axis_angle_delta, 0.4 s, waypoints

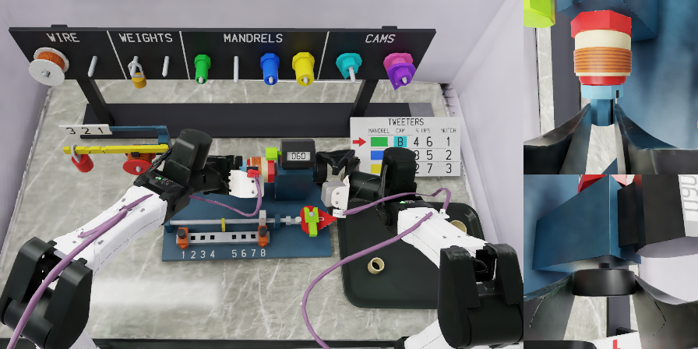R 411 -156 128, 39 87 -29, 59 1 81, 64. L 407 35 131, 40 -69 -60, -83 0 -56, 26. Camera -24 5 951, 46 -3 -89, -2 -100 3

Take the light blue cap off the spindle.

right position: 0.1 0.0 1.8; rotation: 0.00 -1.00 0.00 32.3; gripper: 2.3
left position: -1.0 0.4 -0.5; rotation: 0.00 1.00 0.01 17.7; gripper: 0.0
